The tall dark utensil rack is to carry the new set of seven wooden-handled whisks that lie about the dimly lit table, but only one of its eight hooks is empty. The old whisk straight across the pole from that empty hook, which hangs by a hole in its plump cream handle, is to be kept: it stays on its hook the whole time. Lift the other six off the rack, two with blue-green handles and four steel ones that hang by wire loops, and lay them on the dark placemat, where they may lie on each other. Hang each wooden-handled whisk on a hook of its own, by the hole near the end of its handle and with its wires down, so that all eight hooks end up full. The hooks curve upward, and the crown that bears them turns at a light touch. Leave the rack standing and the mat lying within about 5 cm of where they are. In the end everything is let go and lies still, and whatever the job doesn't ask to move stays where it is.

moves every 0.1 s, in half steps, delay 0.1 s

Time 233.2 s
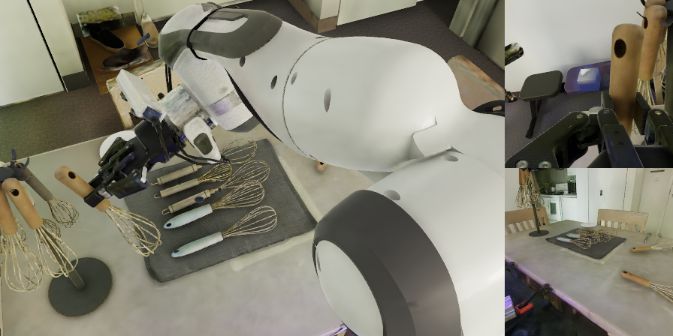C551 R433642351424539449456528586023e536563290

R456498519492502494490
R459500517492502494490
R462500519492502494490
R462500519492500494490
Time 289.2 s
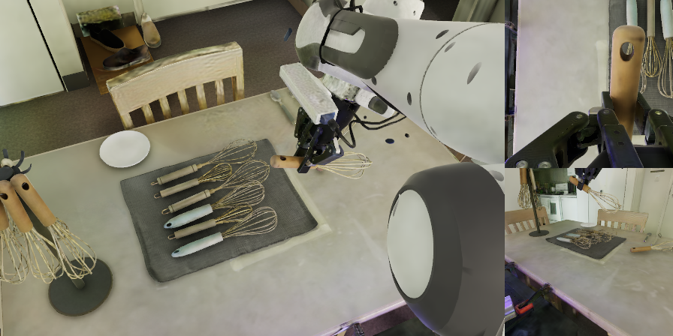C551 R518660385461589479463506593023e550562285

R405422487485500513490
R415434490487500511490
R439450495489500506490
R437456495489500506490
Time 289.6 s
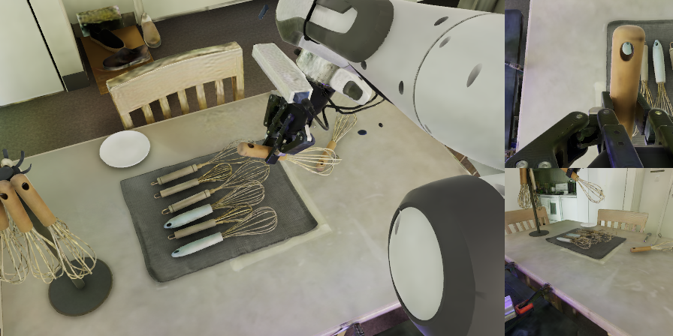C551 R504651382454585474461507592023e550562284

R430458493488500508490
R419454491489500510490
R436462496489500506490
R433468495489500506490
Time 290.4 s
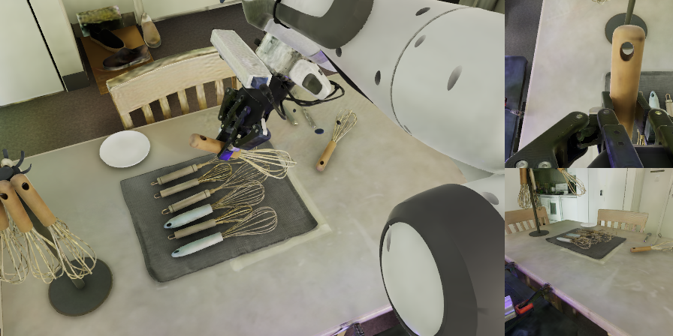C551 R483643376445577467458509590023e548562284

R422488498487498506490
R411490498486498509490
R429494502487500504490
R425496503489500504490
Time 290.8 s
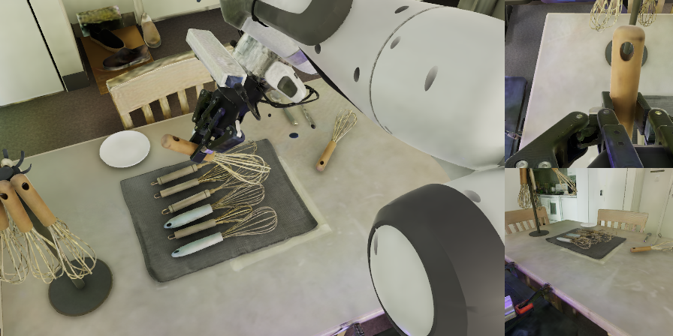C551 R471641373441572464457510590023e545562286

R419496503487500506490
R406496501488498508490
R422498507490498503490
R420500507490498503490
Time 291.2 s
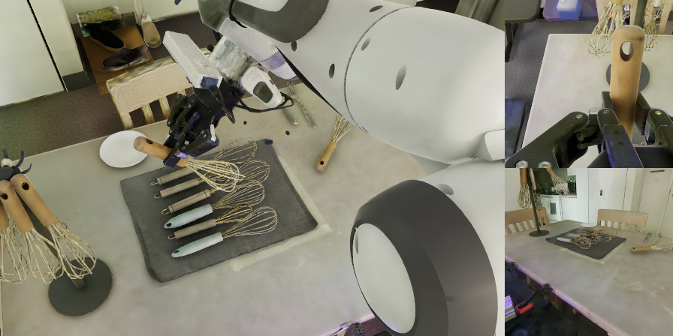C551 R460641370438567459455512588023e543562288

R414500507489500506490
R403500505488500508490
R421502509491500505490
R416504508491500505490
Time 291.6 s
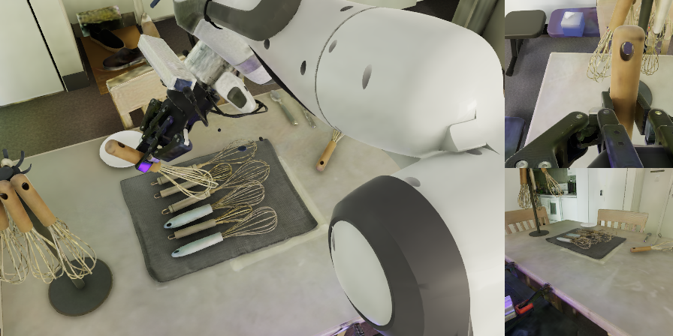C551 R449640367436562455452513587023e539563291

R410502508491500505490
R403502506492500507490
R417504510493500504490
R423506510
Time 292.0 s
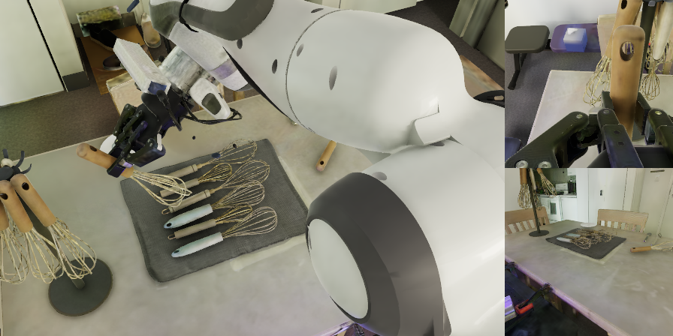C551 R438640364433557452451514586023e535564294

R433504514
R439502514
R443502512
R450502514
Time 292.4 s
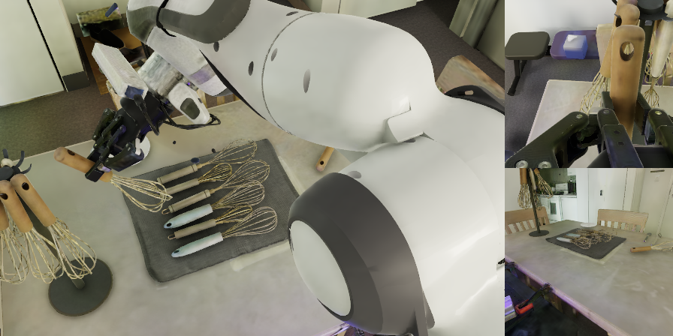C551 R431640363433556451450514585023e532565295

R456502514
R461502517
R461502517
R461504517
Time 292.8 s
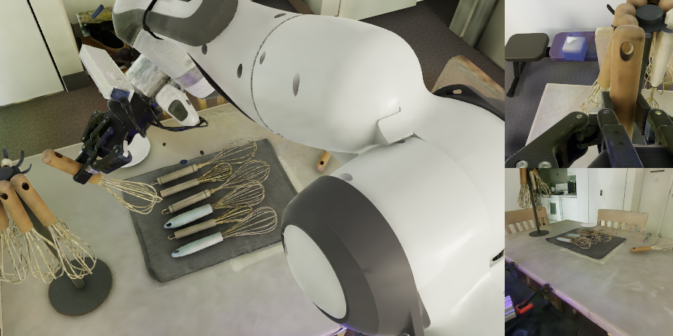C551 R428640362433556451450514585023e531565295

R461504517
R466504518
R473504519
R478504522
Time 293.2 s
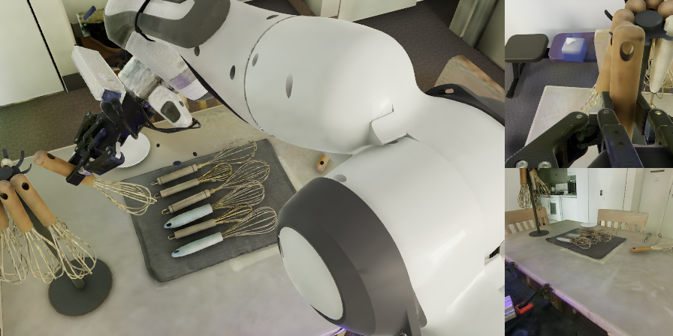C551 R425640361433556451450514585023e530566296

R480502521
R483502518
R487502513
R494502508
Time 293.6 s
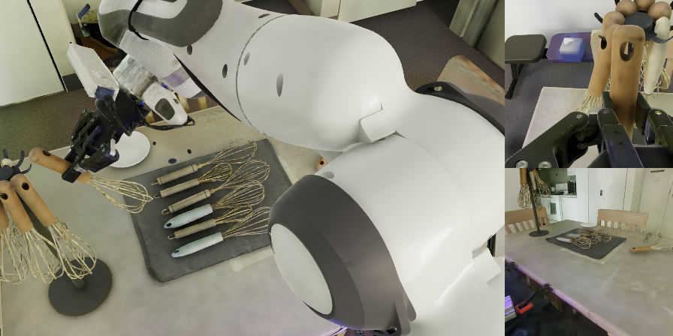C551 R423641363433557452451515586023e529566297

R499500504
R505498503
R506496498
R505496496
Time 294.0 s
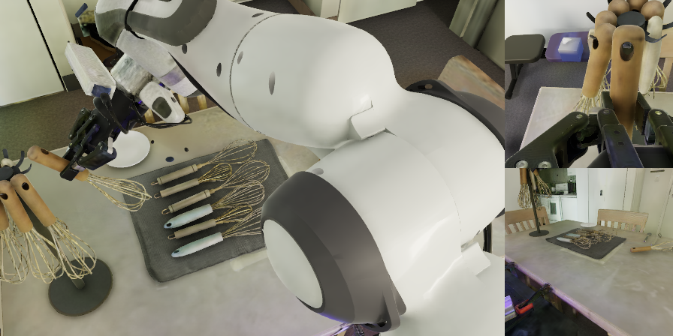C551 R422641364433557452452515586023e528567298

R503498495
R502498493
R503498495
R504498494
R504498494
R504498494
R502500493
R499502490498500501490
R496504489
R494506489
R493508492
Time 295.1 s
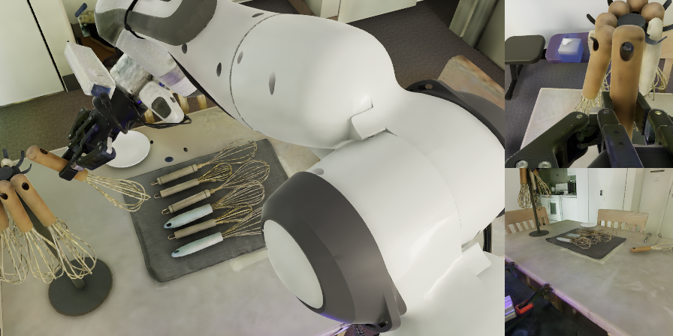C551 R422641364433557452451516586023e528567298

R493510492
R492514494
R490516495
R486520496
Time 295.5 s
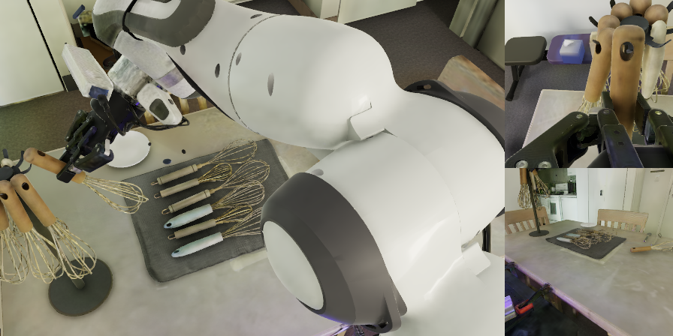C551 R421641362433556451451516586023e528567298

R484524497
R480528498
R477530499
R479526501
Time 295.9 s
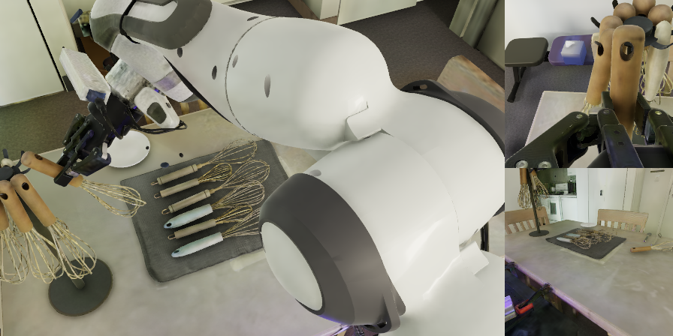C551 R420642361433556451451517585023e527567298

R480526502
R482524502
R482524502503502501490
R480524502501502504490
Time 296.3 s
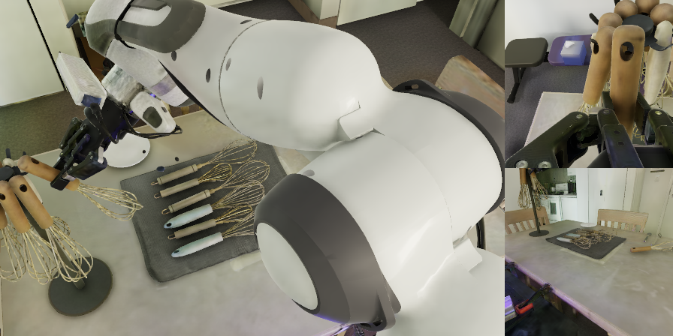C551 R418644361433556451451517586023e526567299

R482522504502502506490
R486520502502500508490
R489518504504500505490
R490516503504500505490
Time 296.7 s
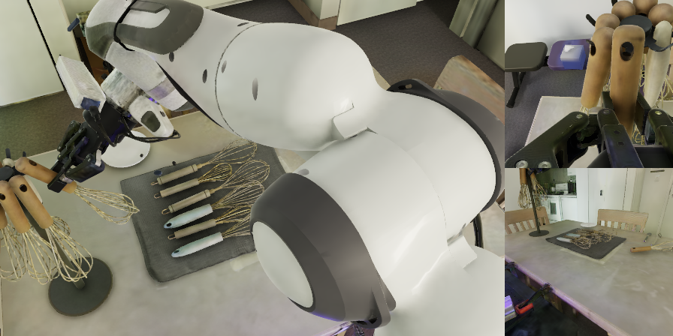C551 R417645361432553450451518586023e525568299

R493514504
R493514504
R495512504
R496510501
